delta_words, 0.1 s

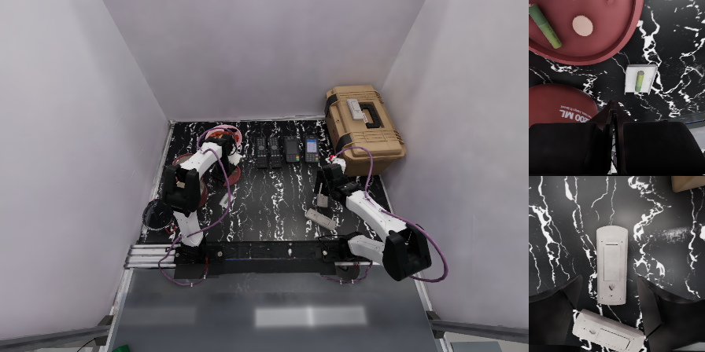R 272 876 444, 9 77 63, 99 1 -15, 68. L -199 881 468, -2 100 -3, 86 0 -51, 0. Camera 952, 0 86 50, 100 0 0

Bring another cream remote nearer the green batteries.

R right 1 down 8 away 5 tipaway 2 cw 1 tipright 1 close 1 L right 0 tipaway 0
